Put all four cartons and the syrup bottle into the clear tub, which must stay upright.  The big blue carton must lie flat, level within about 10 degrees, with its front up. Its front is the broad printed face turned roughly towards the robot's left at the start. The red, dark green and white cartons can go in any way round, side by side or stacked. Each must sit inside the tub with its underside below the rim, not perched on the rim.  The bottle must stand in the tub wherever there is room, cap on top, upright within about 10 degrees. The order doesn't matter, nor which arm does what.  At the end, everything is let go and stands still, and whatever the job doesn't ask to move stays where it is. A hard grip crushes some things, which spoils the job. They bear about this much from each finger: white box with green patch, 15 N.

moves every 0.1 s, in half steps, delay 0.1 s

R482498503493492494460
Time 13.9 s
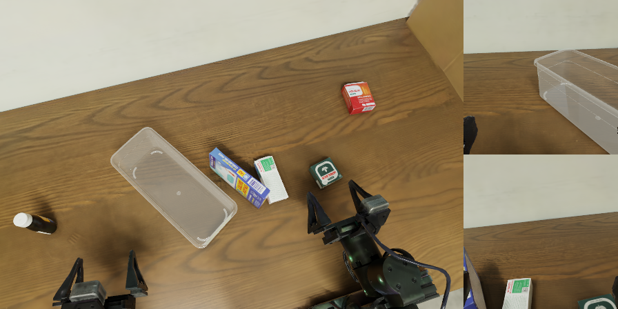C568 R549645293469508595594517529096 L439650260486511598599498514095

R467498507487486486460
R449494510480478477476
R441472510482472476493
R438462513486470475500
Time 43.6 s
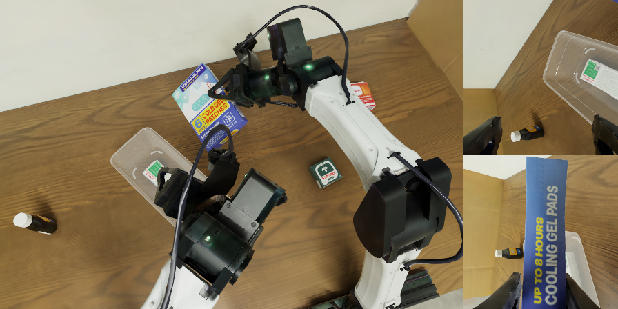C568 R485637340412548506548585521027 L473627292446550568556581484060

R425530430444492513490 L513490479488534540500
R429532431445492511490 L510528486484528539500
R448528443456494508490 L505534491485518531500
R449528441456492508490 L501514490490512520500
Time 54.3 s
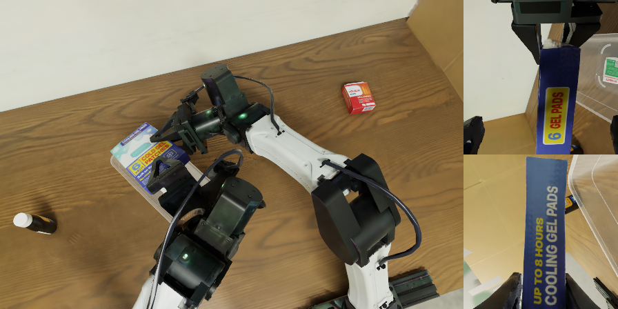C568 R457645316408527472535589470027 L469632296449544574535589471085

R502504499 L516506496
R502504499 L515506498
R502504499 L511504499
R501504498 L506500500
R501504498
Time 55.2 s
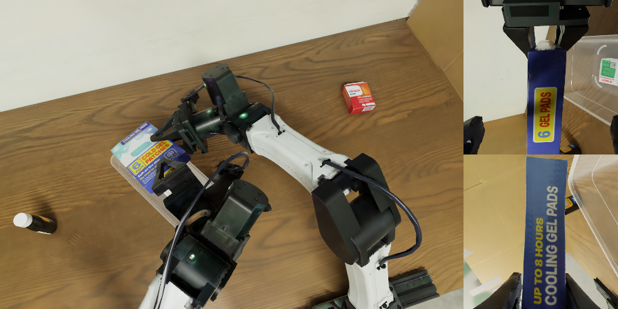C568 R457645316408527473535589469027 L471633295449544574534589470085

R501504496 L493506504498500499500
R501504496 L483516508496498501500
R501504496 L480520513
L478522518
L475524520
L476530518493502502500
L477534516491504503500
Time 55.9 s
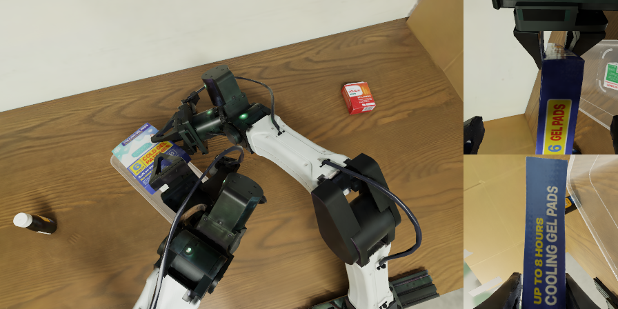C568 R457646316408527473535588469027 L469633299449542575536590474085

L475538514488504505500
L479536508488504505500
L483534508489504503500
L483534508489504501500
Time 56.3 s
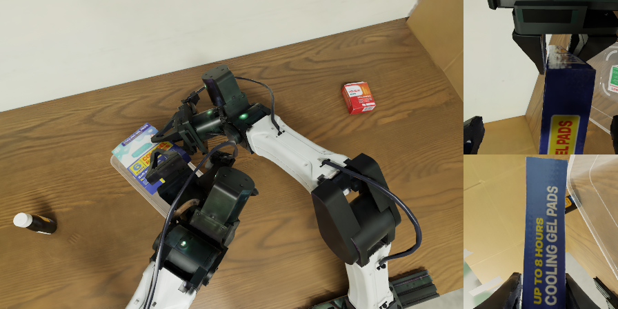C568 R457646316408527472535588469027 L467635301449542575535590473085

L487526509491504502500
L493520510494504500500
L496520507494504500500
L494518505496504501500
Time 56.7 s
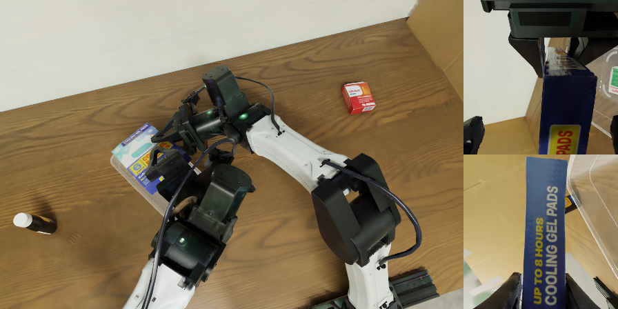C568 R457646316408527472535588469027 L467635302449543575534590472085

L493514504
L491516502494502500500
L490518499494502500500
L491518502494502500500
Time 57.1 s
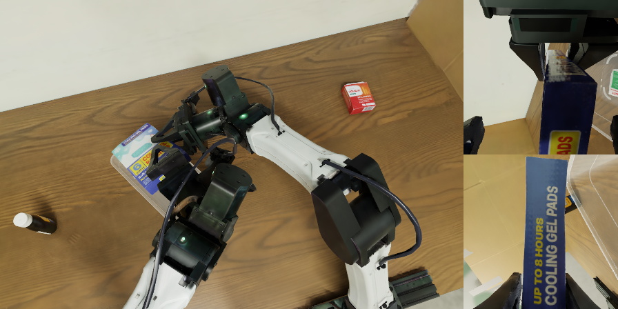C568 R457646316408527472535588469027 L467635303449542575535590473085

L492518500494502500500
L494514498
L498510499
hold
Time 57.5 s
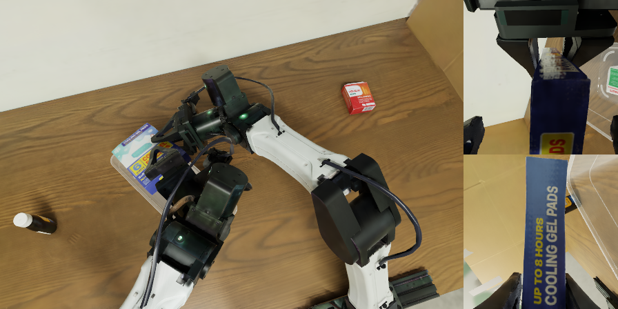C568 R457646316408527472535588469027 L466637303450545574534589470085

hold
hold
hold
L498500499500500500460
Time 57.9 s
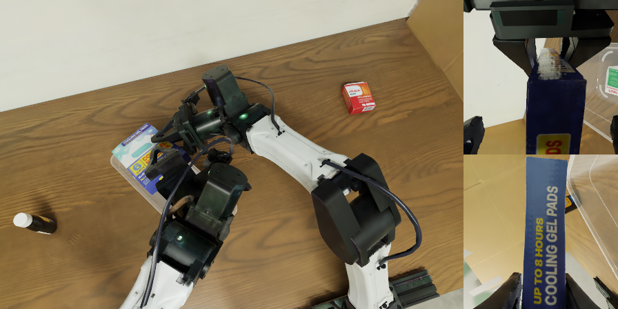C568 R457646316408527472535588469027 L466637303450545574534589470085

L498500499500500500460
L500498500500500500460
L500498500502500501460
L500498500502500501465
